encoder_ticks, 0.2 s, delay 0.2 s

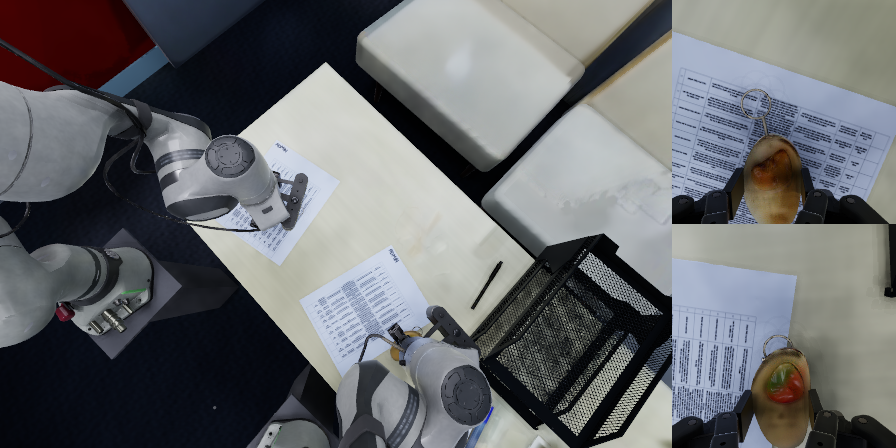R joints 76 -6 -85 -165 -17 163 15, 346 -327 51, 0 0 -100, -14 -99 0, 49. L joints -8 8 -15 -153 8 161 33, 378 137 49, 0 0 -100, -90 -44 0, 51. Camera 340 -113 852, 14 12 -98, 67 -75 0
2912,1979,1079,175,1852,3897,2214,49,1953,2137,1880,302,2140,3878,2421,51

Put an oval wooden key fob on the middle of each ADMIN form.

3048,2010,1078,175,1949,3910,2257,9,1976,2181,1908,337,2161,3886,2454,11
